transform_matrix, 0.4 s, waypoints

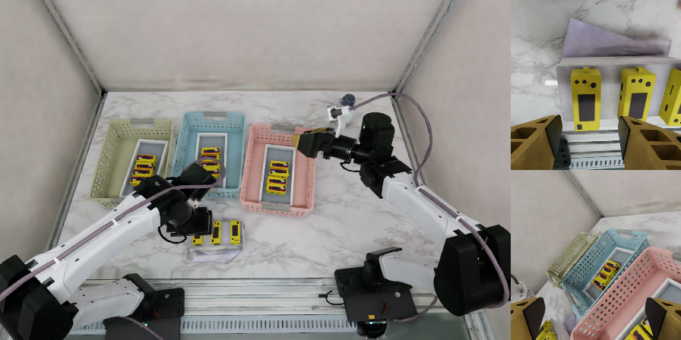R 331 -136 240, 57 80 -22, 57 -57 -60, 82. L 157 154 113, 9 -10 -99, -7 -99 9, 44. Camera -118 41 856, 50 -7 -86, -11 -99 1
right matrix: 0.598 0.568 0.565 0.331 -0.216 -0.565 0.796 -0.136 0.772 -0.598 -0.216 0.240; gripper: 0.082
left matrix: 0.993 -0.072 0.093 0.157 -0.063 -0.993 -0.098 0.154 0.100 0.092 -0.991 0.113; gripper: 0.044

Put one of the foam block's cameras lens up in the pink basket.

right matrix: 0.596 0.570 0.565 0.331 -0.215 -0.565 0.796 -0.136 0.773 -0.596 -0.215 0.240
left matrix: 0.997 -0.070 -0.019 0.156 -0.070 -0.997 0.013 0.158 -0.020 -0.012 -1.000 0.081
